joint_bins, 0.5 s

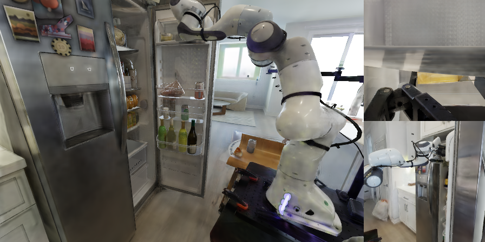R joints -32 27 38 -52 -86 100 69, 687 -346 1488, 23 -92 -33, 97 24 1, 78. Camera 80 633 1254, 55 -78 -30, -81 -58 2

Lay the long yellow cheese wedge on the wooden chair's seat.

127 135 127 136 126 133 124 224
